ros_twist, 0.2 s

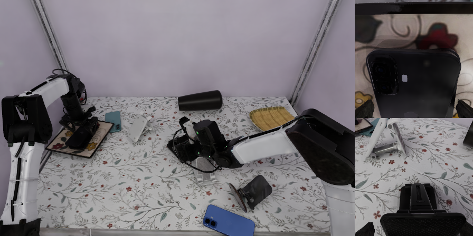R 377 -6 73, 67 52 -52, 62 -79 1, 94. L 480 438 36, -2 0 -100, -22 -97 0, 94. Camera -172 1 668, 76 3 -65, 3 -100 -1

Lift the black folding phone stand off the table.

right_twist: {linear: {x: 0.000, y: -0.001, z: 0.002}, angular: {x: 0.00, y: 0.02, z: 0.01}}
right_gripper: {position: 0.094}
left_twist: {linear: {x: -0.026, y: -0.047, z: 0.121}, angular: {x: -0.07, y: -0.15, z: -0.31}}
left_gripper: {position: 0.095}
